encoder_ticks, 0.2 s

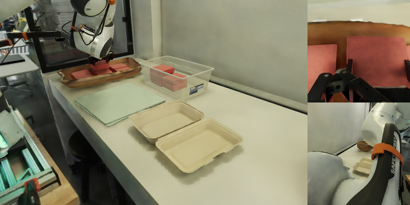R joints -19 65 50 -108 -37 174 140, 577 438 70, 14 66 -74, 98 -20 0, 78. Camera 25 -689 409, 58 68 -45, 75 -66 -5
1835,2785,2616,819,1630,4032,3638,78

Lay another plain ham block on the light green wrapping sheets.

1718,2721,2671,712,1628,4009,3630,38
